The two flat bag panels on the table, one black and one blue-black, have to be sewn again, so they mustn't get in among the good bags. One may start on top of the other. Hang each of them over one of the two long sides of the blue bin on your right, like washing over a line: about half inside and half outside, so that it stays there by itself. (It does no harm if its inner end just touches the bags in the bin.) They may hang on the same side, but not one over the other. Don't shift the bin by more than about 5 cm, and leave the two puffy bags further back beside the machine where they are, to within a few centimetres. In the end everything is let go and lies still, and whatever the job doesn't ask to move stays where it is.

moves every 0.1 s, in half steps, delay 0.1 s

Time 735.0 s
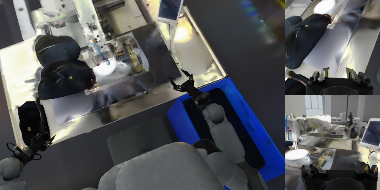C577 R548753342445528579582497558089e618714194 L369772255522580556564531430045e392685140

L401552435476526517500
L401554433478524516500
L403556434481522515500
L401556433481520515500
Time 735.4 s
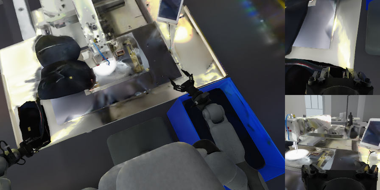C577 R548753342445528579582497558089e618714194 L349782243521590539545527415045e381670155

L401556429479520514500
L437538440482514511500
L482522463489504503500
L502508486
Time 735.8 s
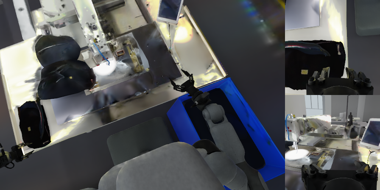C577 R548753342445528579582497558089e618714194 L336789234517594529536521409045e373654173

hold
hold
hold
hold
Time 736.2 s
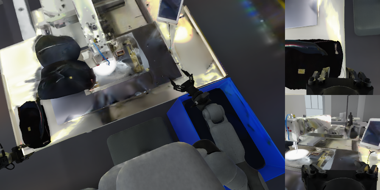C577 R548753342445528579582497558089e618714194 L336789234518594529536521409045e373654174

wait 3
L501506503500502500500
L503512505498504499500
L501514504
L499514504496504499500
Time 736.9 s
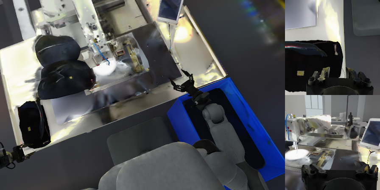C577 R548753342445528579582497558089e618714194 L337791235519594528534520408045e372654178

L499512502
L499510504
L500514500498502499500
L499514502
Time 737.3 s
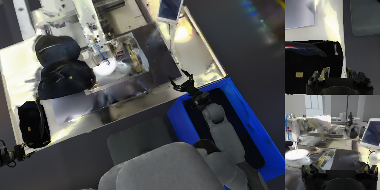C577 R548753342445528579582497558089e618714194 L337794235520595526532518407045e372655183

L497512503e499512504
L499514497e499514496
L499514496
L499514497
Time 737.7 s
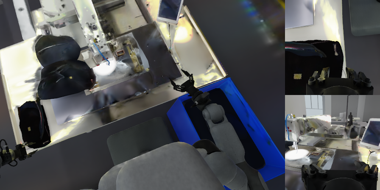C577 R548753342445528579582497558089e618714194 L337796235521595525532518407045e371656185

L498514499
L497514501
L498514499
L498514499
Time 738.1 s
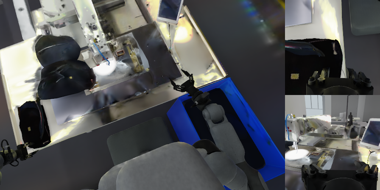C577 R548753342445528579582497558089e618714194 L337799235520595525532518407045e371658187

L500514500
L501516498e500514500
L500500500
L500500500
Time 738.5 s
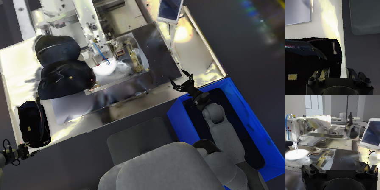C577 R548753342445528579582497558089e618714194 L337801236521594525532518407045e371659188

hold
hold
hold
L498502499500500500460
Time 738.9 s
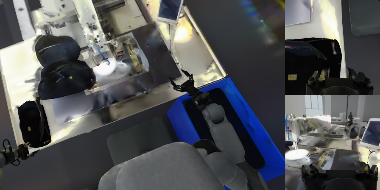C577 R548753342445528579582497558089e618714194 L337801236521594525532518407045e371660188

L498502499500500500460
L499502496500500500468
L501502498500500500487
L501500498500500500490
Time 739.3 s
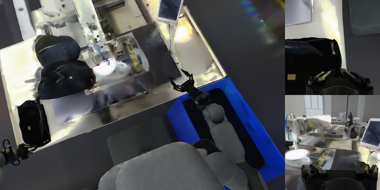C577 R548753342445528579582497558089e618714194 L337801236521594526532518407010e371660188

L500500500500500500490
L500500500500500500490
hold
L499502502
L501506503
L501508503
L500500500
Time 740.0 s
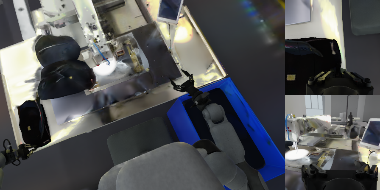C577 R548753342445528579582497558089e618714194 L337802236521594526532518407010e371660189

L500500500
hold
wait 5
L498458512518496497490
L494414525535492494490
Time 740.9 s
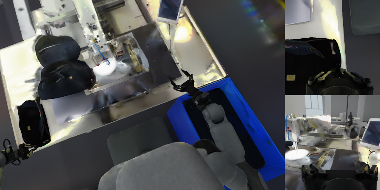C577 R548753342445528579582497558089e618714194 L337799237521593529532522408010e372661182

L490394532544490493490
L496392541544492493490
L495388542545492495490
L494384544545492495490
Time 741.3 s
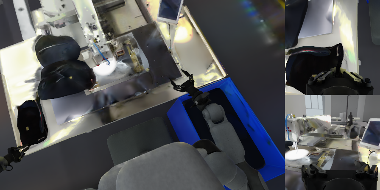C577 R548753342445528579582497558089e618714194 L335779242522580557540546420010e379665158

L494380546542490499490
L492378544539490504490
L496378541536488505490
L495380536534488504491
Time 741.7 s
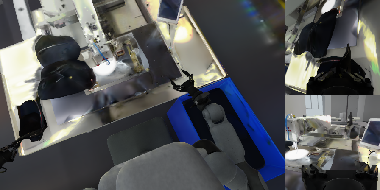C577 R548753342445528579582497558089e618714194 L334755250516561578545565439010e390679141

L507388538534488504491
L516396536534488504491e551558466
L537410541532492506491e551560472
L551416550530496505491
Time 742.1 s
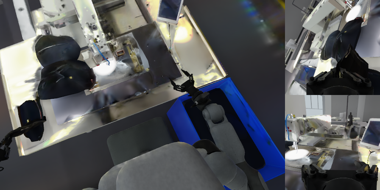C577 R548753342445528579582497558089e618714194 L337735258508541591547579460010e400689133

L575428555527500507491
L587440557527500507491
L599446558527500507491
L603450560527500507491
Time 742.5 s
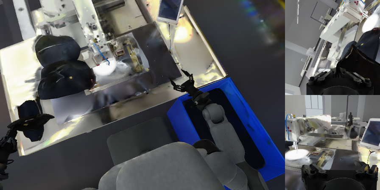C577 R548753342445528579582497558089e618714194 L353723269505523597543587477010e408697129

L564466537516502503491
L523486514
L497494503e503510505
L495496503e505510504
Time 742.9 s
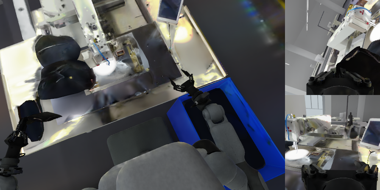C577 R548753342445528579582497558089e618714194 L362719273506517598542589482010e413701128

L496498501
hold
hold
hold
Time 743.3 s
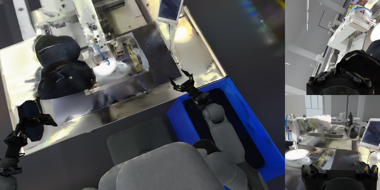C577 R548753342445528579582497558089e618714194 L361719274506517598542589482010e413702129

hold
hold
hold
hold
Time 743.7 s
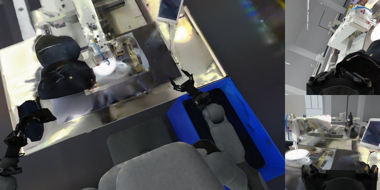C577 R548753342445528579582497558089e618714194 L361719274506517598542589483010e413703129

hold
hold
hold
hold
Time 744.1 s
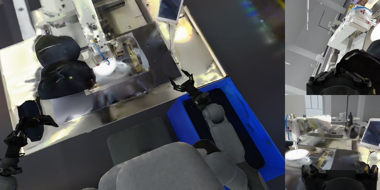C577 R548753342445528579582497558089e618714194 L361719274506517598542589483010e413703129

hold
hold
hold
hold
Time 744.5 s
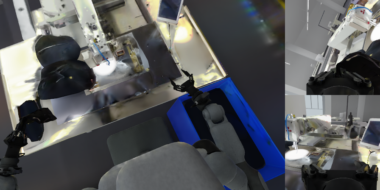C577 R548753342445528579582497558089e618714194 L361719274506517598542589483010e413703129

hold
hold
hold
hold
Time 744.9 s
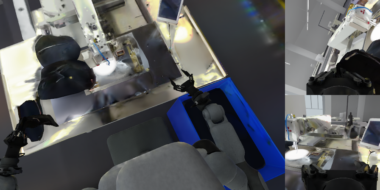C577 R548753342445528579582497558089e618714194 L361719274506517598542589483010e413703129

hold
hold
hold
hold
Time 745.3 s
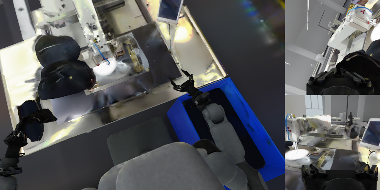C577 R548753342445528579582497558089e618714194 L361719274506517598542589483010e413703129

hold
hold
hold
hold
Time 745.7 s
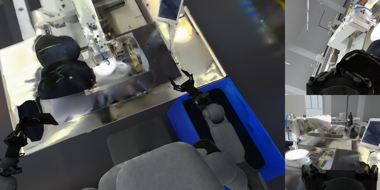C577 R548753342445528579582497558089e618714194 L361719274506517598542589483010e413703129

hold
hold
hold
hold
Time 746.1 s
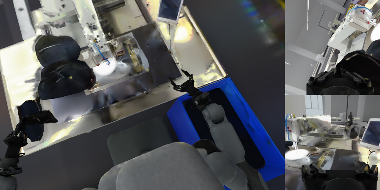C577 R548753342445528579582497558089e619713195 L361719274506517598542589482009e414703129

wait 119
R518500504506496487500 L558500529502502501492
R536502505513490473500 L616500558502506501492
R548504509515490467500 L653494573504512499492
R548506509514490469500 L651492573506510500492
R544504506514488469500 L650496570504510499492
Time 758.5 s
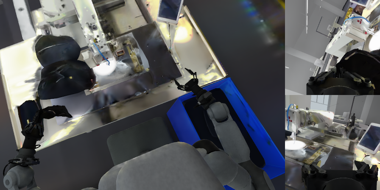C577 R556753343446531578575475562089e623709196 L386720286509515598540590482009e414707131

R548506507513490466500 L652494571504510499492
R548504507515490467500 L652492571504510499492
R546502508514490469500 L652494571504512499492
R546506506512490468500 L650494570504510499492
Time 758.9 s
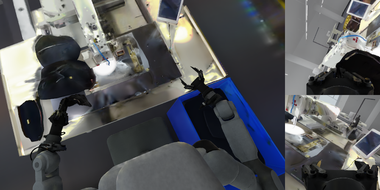C577 R566753345448535578561452563089e628704198 L416720301515513598539590482009e412713139

R546504508514488469500 L650494570504510499492
R546504506514490469500 L650492570504510499492
R548506507515490467500 L645494571504510499492
R546502508514490469500 L639494577503510497492
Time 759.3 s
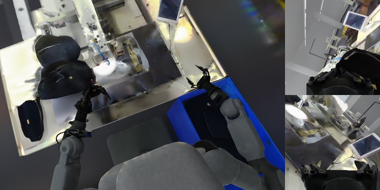C577 R575754347450539577542433561089e631699199 L445719316521511597537591482009e411726158

R549504509514490469500 L627498584503508499492
R548502509514490469500 L612498596e541558637
R548504509514490469500 L602504603e546546640
R546500508514490469500 L594504609500504500492
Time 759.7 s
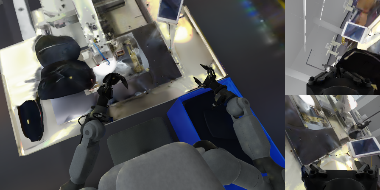C577 R585754349453541578520419555089e633695200 L469719335524509597537591482009e421739184

R548502509514492469500 L588506614
R548502509514490469500 L580508618
R548502509514490469500 L583508616
R530500505508494482500 L582510614497502501492
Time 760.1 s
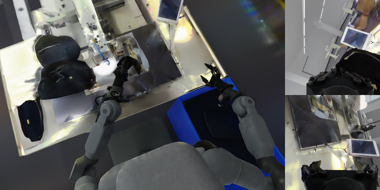C577 R595754351457543579497412547089e634693201 L488719358526509596537591482009e433742211

R508500500 L580510613
L571514606e533464607
L569516599e525456600
L553520590
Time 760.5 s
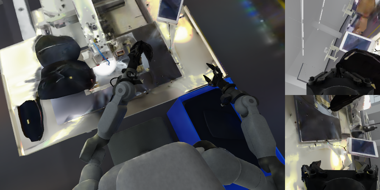C577 R595754351457544579495411546089e634693201 L504720380527509596537591481009e441735233

L550522581
L540526573
L533524569
L524528543
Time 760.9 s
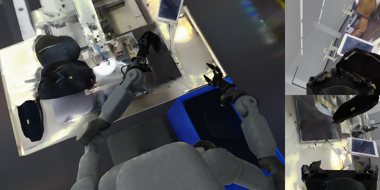C577 R596754351457544579495411546089e634693201 L515724394527509596540589480009e439721251

L512530523501500509492
L506538487
L501534463
L502536440
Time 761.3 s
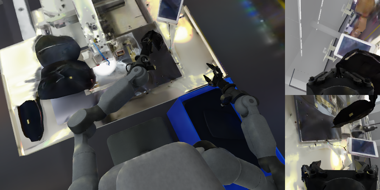C577 R596754351457544579495411546089e634693201 L516730394527509596537591481009e433710259

L508530429496502501492
L506528422494504500492e459514470
L507528418492504500492e460514468
L509538413489506503492
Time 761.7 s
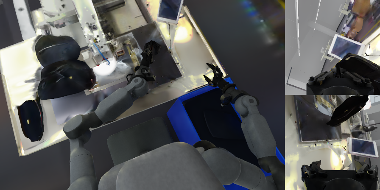C577 R596754351457544579495411546089e634693201 L517736379528513595536590477009e426714253

L510544409485508502492
L505552409484506503492
L507558410484506503492
L511566413482508503492
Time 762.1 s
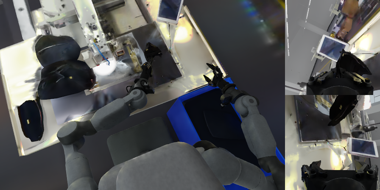C577 R596754351457544579495411546089e634693201 L518746360532524592533588466009e420718244

L505570418482506503492e496558427
L502572421482506503492e508572414
L502578421479504500492e500546433
L501572431484504503492
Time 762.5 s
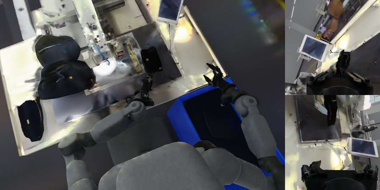C577 R596754351457544579495411546089e634693201 L519761344536536586528583453009e419727232

L505574432486504504492
L503580432486506506492
L501582431485506508492
L501548458491504503492e501516469
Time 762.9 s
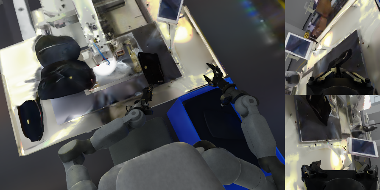C577 R596754351457544579495411546089e634693201 L520777330538546580523579444009e418730225

L500516485e506512481
hold
hold
hold
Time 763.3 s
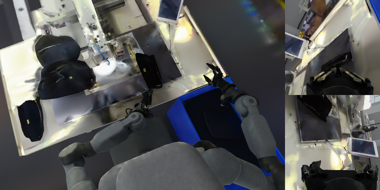C577 R596754351457544579495411546089e634693201 L520779328537548580523578442009e418732223

hold
hold
hold
hold
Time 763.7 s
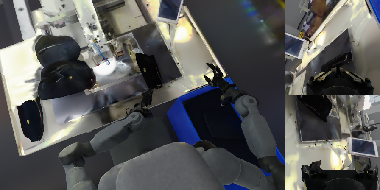C577 R596754351457544579495411546089e634693201 L520779328538548579523578442009e418732223

L501506498
L501512498497500501492
L501516498
L500516500496500501492e515514486
L501516498e517518480
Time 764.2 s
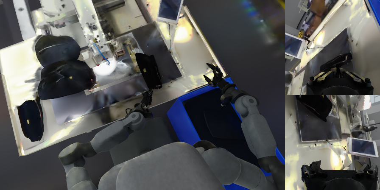C577 R596754351457544579495411546089e634693201 L520781328538549578522578441009e418733222

L500516500496500501492
L503518499
L502514501496500501492e515514486
L502516501e518516483
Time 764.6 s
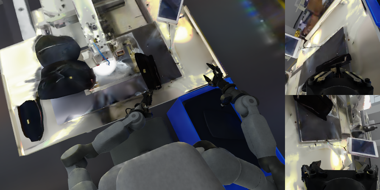C577 R596754351457544579495411546089e634693201 L520784327538552577521576439009e420735220

L503514499
L503516499496500501492
L504514501
L504514501496502501492e519514487
